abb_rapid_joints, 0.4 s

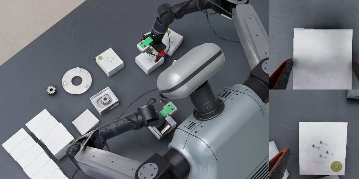R joints 28 140 -82 -3 -65 -31, 470 -177 91, 1 34 -94, 100 -4 0, 91. L joints -5 159 -40 43 87 -21, 200 -2 60, -1 -38 -93, -100 3 0, 76. Camera -81 399 1390, 32 -28 -90, -66 -75 0
T_ROB_R: MoveAbsJ [27.7,140.5,-81.6,-2.5,-65.0,-31.1], vmax, fine, tool0;
T_ROB_R: g_MoveTo 91.1;
T_ROB_L: MoveAbsJ [-5.0,159.2,-40.5,42.6,86.8,-21.2], vmax, fine, tool0;
T_ROB_L: g_MoveTo 76.1;

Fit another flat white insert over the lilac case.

T_ROB_R: MoveAbsJ [27.7,140.5,-81.9,-2.5,-65.3,-31.1], vmax, fine, tool0;
T_ROB_R: g_MoveTo 91.6;
T_ROB_L: MoveAbsJ [-3.8,156.3,-39.4,44.1,83.3,-19.7], vmax, fine, tool0;
T_ROB_L: g_MoveTo 34.7;
